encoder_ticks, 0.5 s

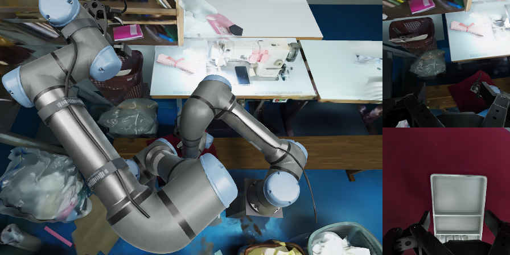R joints -27 -156 -114 -1 90 6, 341 84 -261, 0 -1 -100, 83 -56 0, 88. L joints -46 -54 -109 -83 71 41, 378 350 485, 49 3 -87, -2 -100 -4, 88. Camera -165 38 1011, 46 2 -89, 8 -100 1
1741,277,752,2040,3072,2119,88,1523,1436,803,1099,2858,2516,88

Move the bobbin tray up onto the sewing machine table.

1740,271,757,2042,3072,2124,68,1523,1436,803,1099,2858,2516,88
